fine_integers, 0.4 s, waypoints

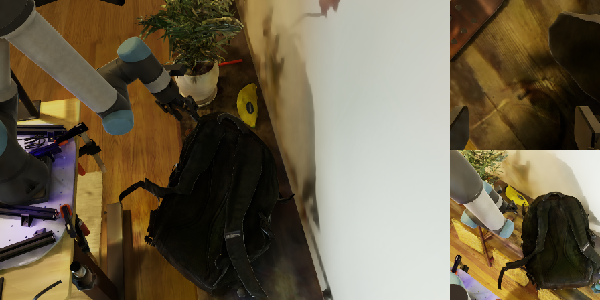R 493 139 487, 41 -14 -90, 72 -55 42, 63. Camera 469 -583 1333, 11 56 -82, 98 -20 0
49281,13877,48740,24755,12709,4360,6326

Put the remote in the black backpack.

45945,17383,47412,29673,5499,7615,6330
